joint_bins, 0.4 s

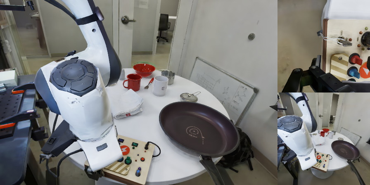R joints -54 43 14 -129 31 170 -32, 391 -290 41, 18 20 -96, 64 72 27, 79. Camera 322 -597 474, 40 76 -51, 90 -42 7

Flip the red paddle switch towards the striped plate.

128 128 128 128 128 128 128 227
